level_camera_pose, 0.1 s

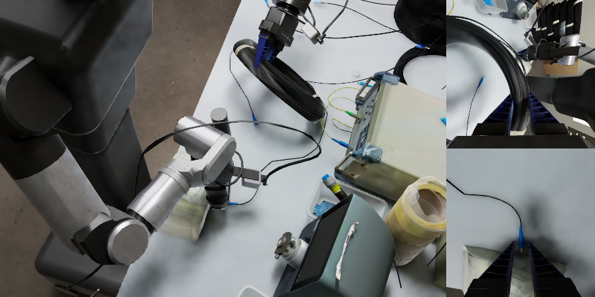R -3 991 468, 19 98 -1, -5 0 -100, 29. L 90 772 737, -38 58 -72, -49 -79 -37, 30. Camera 1004, 0 84 54, 100 0 0
R499748367519598499495500400029 L522693434462558428451421463030

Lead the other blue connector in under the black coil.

R499748367519598499495500400000 L522693434462558428451421463000
